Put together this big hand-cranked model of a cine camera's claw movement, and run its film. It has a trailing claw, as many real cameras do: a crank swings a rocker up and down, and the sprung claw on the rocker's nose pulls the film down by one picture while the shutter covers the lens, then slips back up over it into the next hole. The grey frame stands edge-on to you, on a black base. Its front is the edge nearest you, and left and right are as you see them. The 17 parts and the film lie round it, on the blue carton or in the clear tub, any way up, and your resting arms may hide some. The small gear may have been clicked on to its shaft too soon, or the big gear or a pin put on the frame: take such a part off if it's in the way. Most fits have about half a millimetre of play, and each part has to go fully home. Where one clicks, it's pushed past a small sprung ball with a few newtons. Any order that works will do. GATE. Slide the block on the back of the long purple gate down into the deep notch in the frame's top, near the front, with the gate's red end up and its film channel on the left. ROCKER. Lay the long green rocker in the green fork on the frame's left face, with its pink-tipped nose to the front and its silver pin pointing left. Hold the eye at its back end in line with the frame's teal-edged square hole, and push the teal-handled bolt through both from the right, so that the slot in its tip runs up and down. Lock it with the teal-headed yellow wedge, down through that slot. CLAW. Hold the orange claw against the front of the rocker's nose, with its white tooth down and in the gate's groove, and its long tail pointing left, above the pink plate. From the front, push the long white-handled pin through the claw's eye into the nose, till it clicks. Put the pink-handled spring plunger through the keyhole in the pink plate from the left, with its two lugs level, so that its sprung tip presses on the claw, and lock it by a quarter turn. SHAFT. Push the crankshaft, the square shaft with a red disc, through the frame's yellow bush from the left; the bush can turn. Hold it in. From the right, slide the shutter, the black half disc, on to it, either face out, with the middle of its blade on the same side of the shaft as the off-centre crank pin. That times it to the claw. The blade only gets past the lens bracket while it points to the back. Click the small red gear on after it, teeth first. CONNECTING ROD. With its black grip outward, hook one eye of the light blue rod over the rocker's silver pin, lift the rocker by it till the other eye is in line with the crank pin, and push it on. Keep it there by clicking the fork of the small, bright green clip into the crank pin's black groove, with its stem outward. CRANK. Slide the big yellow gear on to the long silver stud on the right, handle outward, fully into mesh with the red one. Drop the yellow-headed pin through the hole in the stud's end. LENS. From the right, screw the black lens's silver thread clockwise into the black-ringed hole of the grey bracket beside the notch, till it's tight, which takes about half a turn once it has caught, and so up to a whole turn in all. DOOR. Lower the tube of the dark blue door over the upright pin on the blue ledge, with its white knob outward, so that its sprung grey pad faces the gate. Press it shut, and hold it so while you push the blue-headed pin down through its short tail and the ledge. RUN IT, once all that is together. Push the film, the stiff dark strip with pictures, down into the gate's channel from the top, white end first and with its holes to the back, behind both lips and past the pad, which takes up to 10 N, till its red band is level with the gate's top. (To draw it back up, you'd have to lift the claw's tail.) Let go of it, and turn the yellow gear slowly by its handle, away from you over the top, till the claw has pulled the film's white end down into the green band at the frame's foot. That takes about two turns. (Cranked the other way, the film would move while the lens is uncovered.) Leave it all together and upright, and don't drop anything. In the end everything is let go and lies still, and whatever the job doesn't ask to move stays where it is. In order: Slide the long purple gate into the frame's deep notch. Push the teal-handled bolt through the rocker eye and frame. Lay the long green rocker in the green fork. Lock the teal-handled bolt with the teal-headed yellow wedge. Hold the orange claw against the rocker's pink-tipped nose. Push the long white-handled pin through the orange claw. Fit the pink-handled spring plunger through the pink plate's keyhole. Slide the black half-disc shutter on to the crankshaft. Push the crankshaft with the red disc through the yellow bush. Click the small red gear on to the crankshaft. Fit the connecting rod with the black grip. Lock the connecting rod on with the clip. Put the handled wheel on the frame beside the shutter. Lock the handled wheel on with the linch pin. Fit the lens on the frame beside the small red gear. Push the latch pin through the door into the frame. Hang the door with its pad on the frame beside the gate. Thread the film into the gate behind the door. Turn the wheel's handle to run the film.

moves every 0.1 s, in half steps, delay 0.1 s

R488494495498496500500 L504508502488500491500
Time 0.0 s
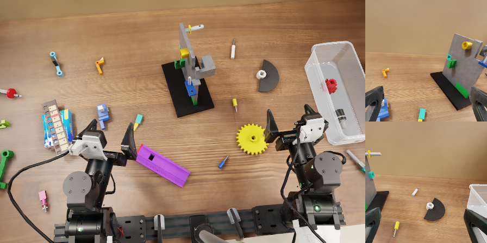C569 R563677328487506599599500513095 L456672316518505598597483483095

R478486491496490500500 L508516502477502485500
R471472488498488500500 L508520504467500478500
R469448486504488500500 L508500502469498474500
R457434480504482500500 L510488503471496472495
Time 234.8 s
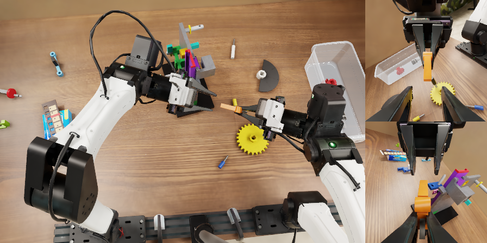C569 R529665320412527539529464589009 L515659322596523482474538411033

L500498494
hold
hold
hold
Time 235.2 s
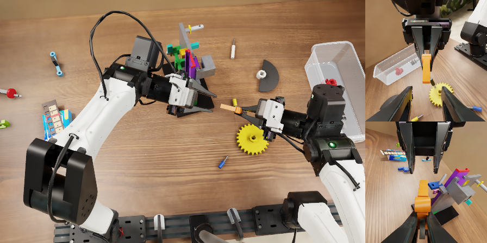C569 R529666320412527539528465589009 L514659321596523481474537411033

hold
hold
L510500499
L518500495
L524502495
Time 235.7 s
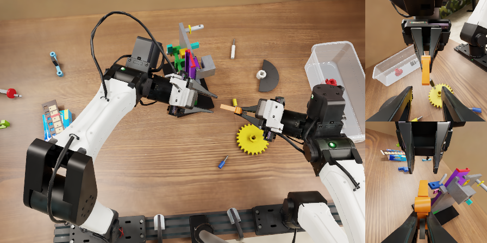C569 R529666320412527539528465589009 L516658320596522480473538412033

L520504497
L518506501494496504500
L516508503496496504500
L516510505498496506500
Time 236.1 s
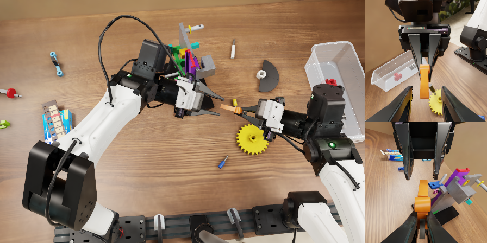C569 R529666320412527539528465589009 L519658319596520479472538412033

L516510505498496506500
L514508509500494504500
L507510510502494504500
L501508510500494504500
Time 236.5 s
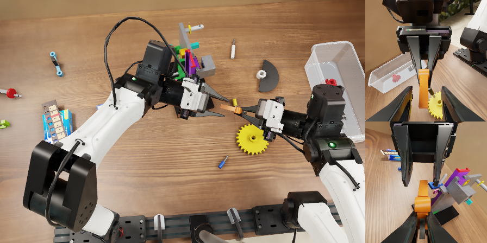C569 R529666320412527539528465589009 L522659318595521478472536411033

L501506510502494504500
L501504510504496504500
L501504510504496502500
L501502510504496502500
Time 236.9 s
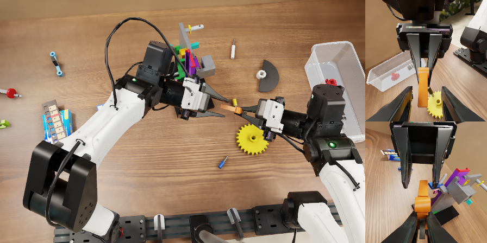C569 R529666320412527539529465589009 L522659319595522479473535410033

L502500508
L500500504
hold
hold
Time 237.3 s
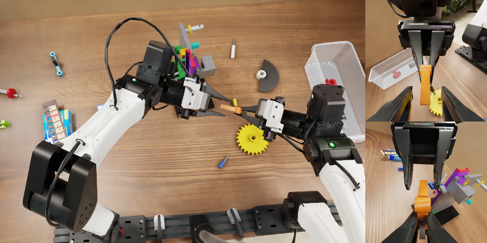C569 R529666320412527539529465589009 L522660319595523481473536410033

hold
L500498500502500498467
L500498500502500498467
L500500500500500500488
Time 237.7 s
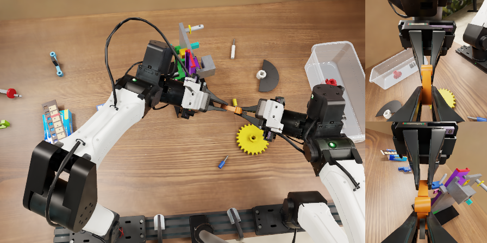C569 R529666320412527539529465589009 L522660319596522481474537411009

L500500500500500500492
L500500500500500500492
L500500500500500500492
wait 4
R500500500500500500514
R500500500500500500511
R500500500500500500508
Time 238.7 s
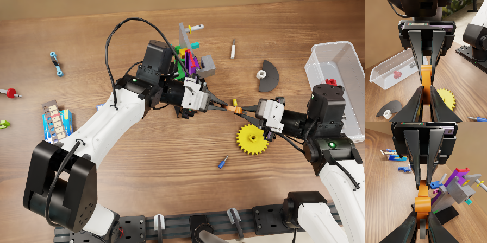C569 R529666320412527539529465589020 L522660319596522481474536411009

hold
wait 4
R522494491
R545486482
R555470481510498501500
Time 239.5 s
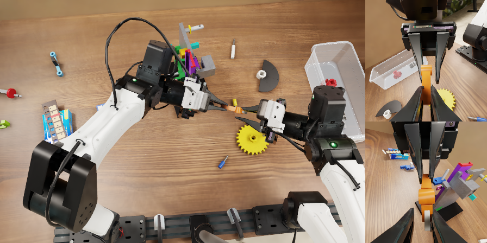C569 R533670318413532539532476592020 L522660319595522481473536411009

R549448483526492499500
R528444495536490498500 L482494499498486508492
R512456507540490496500 L464490498497472514492
R500466506530492496500 L454488492495460518492
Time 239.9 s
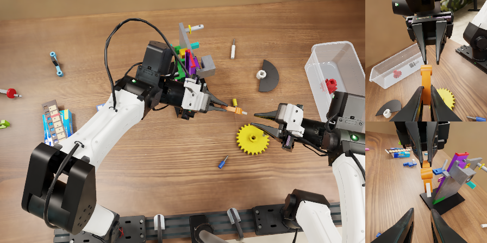C569 R539666315413530539531473591020 L520658318596525485476537410009

R500472506520494497500 L450494497491454520492
R504486530502502492500 L450506501485450519492
R507496554487508487500 L448512507481448519492
R512518575471518484500 L445516509481446515492
